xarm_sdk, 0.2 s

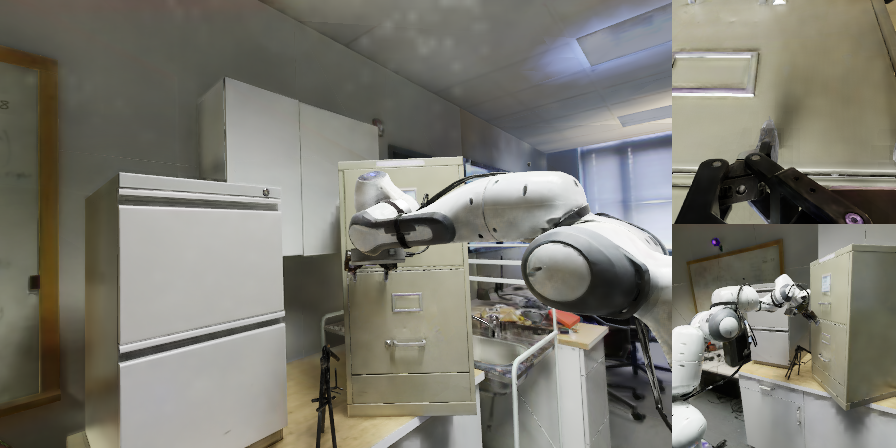R 761 -166 407, 47 -39 -79, 64 77 0, 79. Camera 46 514 542, 79 -62 4, -61 -79 -4
arm.set_servo_cartesian([760.8, -166.2, 407.0, -179.9, 38.1, 140.4])
arm.set_gripper_position(846)

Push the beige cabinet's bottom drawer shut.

arm.set_servo_cartesian([749.9, -156.8, 412.1, -180.0, 40.0, 140.2])
arm.set_gripper_position(845)
